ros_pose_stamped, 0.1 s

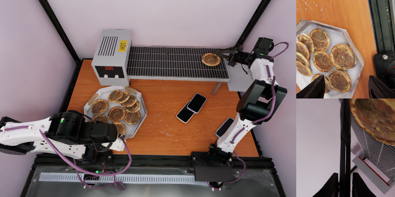R 501 -365 274, 68 66 -31, -64 33 -69, 14. L 47 171 225, 28 -24 -93, -91 24 -33, 49. Camera -147 1 851, 52 2 -85, 2 -100 -2
right_pose: {position: {x: 0.5014, y: -0.3645, z: 0.2736}, orientation: {x: -0.577, y: 0.568, z: -0.012, w: 0.587}}
right_gripper: {position: 0.0141}
left_pose: {position: {x: 0.0471, y: 0.1705, z: 0.2245}, orientation: {x: -0.590, y: 0.786, z: -0.182, w: 0.039}}
left_gripper: {position: 0.0492}

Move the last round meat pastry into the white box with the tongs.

right_pose: {position: {x: 0.4547, y: -0.3379, z: 0.2593}, orientation: {x: -0.554, y: 0.606, z: 0.032, w: 0.570}}
right_gripper: {position: 0.0000}
left_gripper: {position: 0.0493}
